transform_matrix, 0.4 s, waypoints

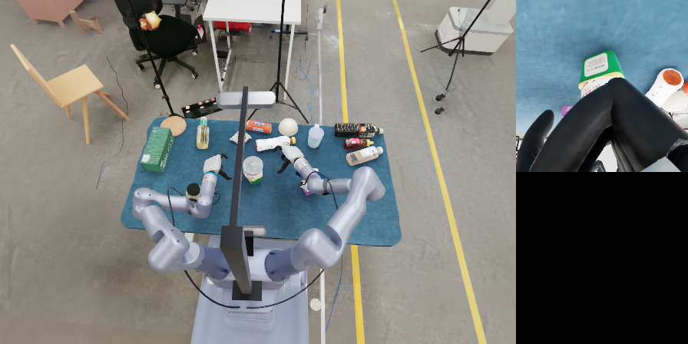R 480 -121 194, -7 75 -65, 98 17 9, 100, tips -25 72 137, -35 160 139, -32 79 89, -45 82 71, -59 81 57. L 456 112 172, 21 -62 -76, 98 19 11, 100, tips -1 72 139, 12 159 143, 18 81 91, 33 83 75, 50 82 65. Camera -190 -37 1274, 50 0 -87, 0 -100 0
right matrix: -0.181 0.981 -0.071 0.480 0.635 0.172 0.753 -0.121 0.751 0.091 -0.654 0.194; gripper: 0.100; thumb: -0.025 0.072 0.137; index: -0.035 0.160 0.139; middle: -0.032 0.079 0.089; ring: -0.045 0.082 0.071; little: -0.059 0.081 0.057
left matrix: -0.077 0.975 0.207 0.456 0.763 0.192 -0.617 0.112 -0.642 0.110 -0.759 0.172; gripper: 0.100; thumb: -0.001 0.072 0.139; index: 0.012 0.159 0.143; middle: 0.018 0.081 0.091; ring: 0.033 0.083 0.075; little: 0.050 0.082 0.065

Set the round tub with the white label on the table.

right matrix: -0.127 0.974 -0.187 0.504 0.547 0.226 0.806 -0.054 0.828 0.000 -0.561 0.145
left matrix: -0.153 0.975 0.160 0.485 0.682 0.221 -0.697 0.043 -0.715 0.002 -0.699 0.141
